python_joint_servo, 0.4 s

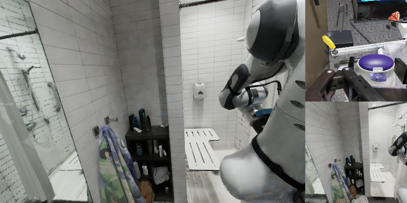R joints -21 -15 -18 -146 -24 76 -18, 76 -200 390, -84 19 -51, 21 98 2, 62. Camera -165 320 757, 95 -19 -26, -23 -97 -11
arm.servo_j([-0.370, -0.255, -0.306, -2.555, -0.420, 1.328, -0.314])
arm.gripper.move(0.062)

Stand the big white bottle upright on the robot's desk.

arm.servo_j([-0.476, -0.397, -0.375, -2.716, -0.525, 1.393, -0.305])
arm.gripper.move(0.022)
